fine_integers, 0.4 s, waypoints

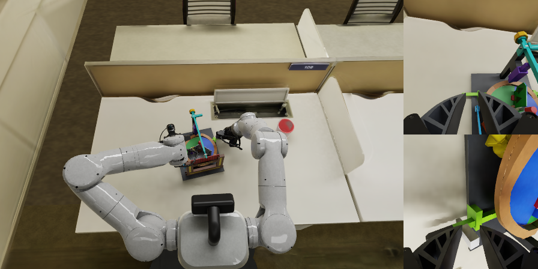R 553 -89 50, 17 51 -84, -18 86 49, 23. L 447 149 254, 63 12 -77, 21 -98 1, 26. Camera -106 45 1272, 48 -3 -87, -4 -100 1
55271,-8868,4953,-1871,28190,7688,2307,44689,14872,25358,-28831,-3161,-10447,2559

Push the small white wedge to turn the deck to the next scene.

55049,-7457,5179,-1913,28104,7923,2294,44666,14889,25330,-28846,-3206,-10434,2646
